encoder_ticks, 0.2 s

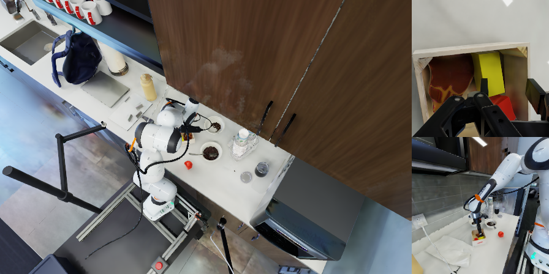R joints 15 12 11 -132 13 126 -42, 371 235 81, -37 6 -93, -78 52 34, 43. Camera -59 -449 1602, 32 32 -89, 71 -70 0
2221,2185,2175,541,2194,3481,1572,43

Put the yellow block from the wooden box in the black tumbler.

2222,2187,2175,539,2197,3486,1563,43
